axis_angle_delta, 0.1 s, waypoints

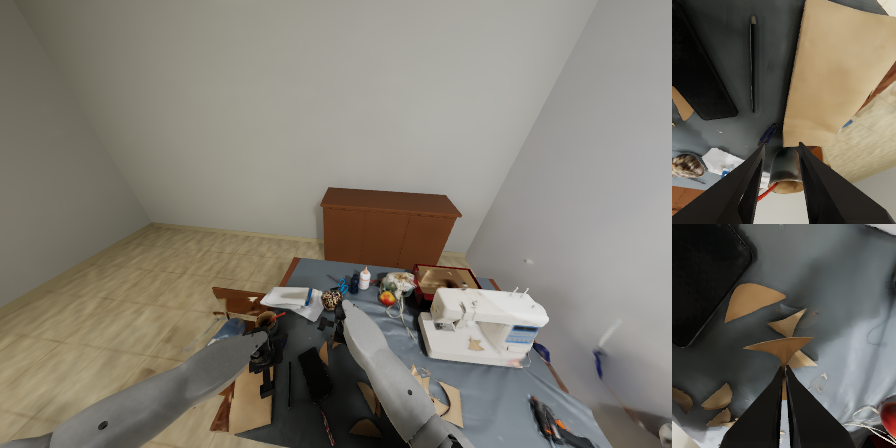R 533 16 64, 3 0 -100, 97 -23 3, 4. L 441 281 107, 17 6 -98, -34 94 0, 40. Base. Camera 152 57 882, 83 -1 -55, 0 -100 1

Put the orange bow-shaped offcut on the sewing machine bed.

right position: -0.7 -8.4 0.8; rotation: -0.27 -0.93 0.25 3.5; gripper: 0.0
left position: 0.0 0.0 0.0; rotation: -0.30 0.28 0.91 0.7; gripper: 3.9
base: 0.0 0.0 0.1
